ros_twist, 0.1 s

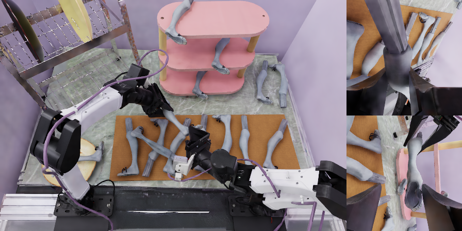R 207 -58 150, 70 69 -20, 35 -9 93, 65. L 316 20 146, 28 -63 -73, 26 -68 69, 31. Camera -184 19 944, 52 -2 -86, 0 -100 3

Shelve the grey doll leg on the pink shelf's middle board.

right_twist: {linear: {x: 0.001, y: 0.006, z: 0.007}, angular: {x: 0.00, y: 0.00, z: 0.00}}
right_gripper: {position: 0.066}
left_twist: {linear: {x: 0.000, y: 0.000, z: 0.000}, angular: {x: 0.00, y: 0.00, z: 0.00}}
left_gripper: {position: 0.000}
